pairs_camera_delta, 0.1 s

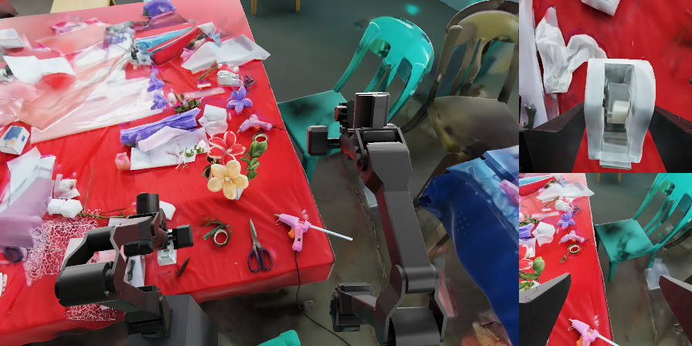R 193 -91 742, -3 -29 96, 100 -3 2, 86. L -282 214 945, -4 34 94, 99 -14 9, 48. Camera 975, -1 -56 -83

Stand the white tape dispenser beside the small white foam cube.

R: position x=+0 y=+0 z=+0 grip=+1 | L: position x=-1 y=-10 z=+5 rotation rx=+0.3 ry=-0.2 rz=-0.2 grip=-44
